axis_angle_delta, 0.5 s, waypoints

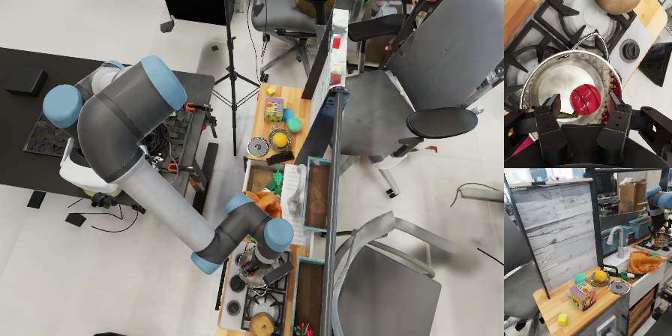R 647 -319 215, -14 -30 -94, -73 -62 30, 56. Camera 638 -343 1190, -7 36 -93, 98 20 0

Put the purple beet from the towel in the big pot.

position: 0.4 1.7 4.3; rotation: 0.50 -0.25 0.83 3.1; gripper: 6.9
